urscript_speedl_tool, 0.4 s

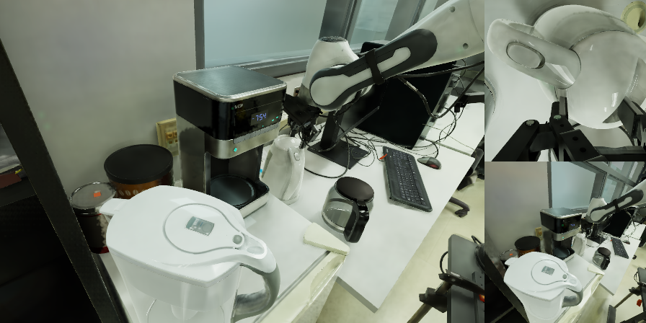R 222 411 773, -5 98 19, -52 -19 84, 53. Camera 653, 4 55 83, 100 -7 0

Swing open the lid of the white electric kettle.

speedl(in_tool([-0.009, 0.016, -0.011, -0.38, -0.18, -0.01]), a=5)
rq_move(215)
